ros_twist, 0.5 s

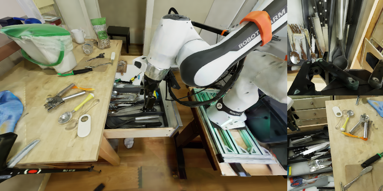R 496 38 35, 20 6 -98, -21 98 2, 88. Camera 507 336 431, -3 -65 -76, -100 -2 6

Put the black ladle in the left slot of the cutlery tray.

twist: {linear: {x: -0.001, y: 0.000, z: 0.001}, angular: {x: -0.01, y: 0.01, z: 0.00}}
gripper: {position: 0.088}
